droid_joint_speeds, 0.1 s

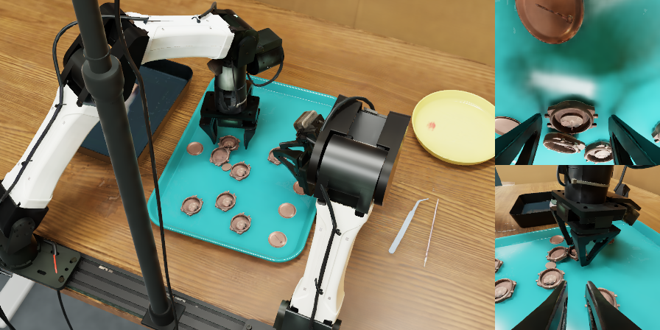R joints -1 110 41 16 -69 -50, 336 -93 71, 22 93 -29, 97 -24 -2, 13. L joints -30 137 109 -69 6 -44, 363 20 21, -15 -3 -99, 23 -97 0, 58. Camera -343 -303 999, 55 22 -81, 38 -93 0

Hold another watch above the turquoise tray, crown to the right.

[0.00, 0.00, 0.00, 0.00, 0.00, 0.00, 0.85, 0.00, 0.00, -0.01, 0.01, 0.00, 0.00, 0.38]
